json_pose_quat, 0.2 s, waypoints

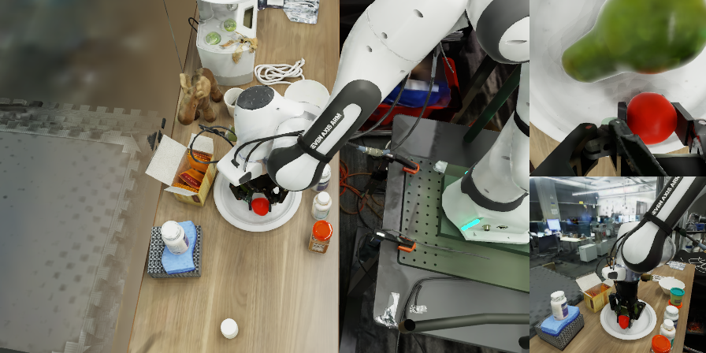R 505 151 27, -7 20 -98, -99 -16 4, 40. Camera 387 543 1000, 12 -43 -89, -97 -26 0
{"arm": {"position": [0.505, 0.151, 0.027], "rotation": [0.054, -0.755, 0.647, 0.092], "gripper": 0.040}}

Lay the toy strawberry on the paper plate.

{"arm": {"position": [0.512, 0.153, 0.025], "rotation": [0.068, -0.762, 0.639, 0.082], "gripper": 0.000}}
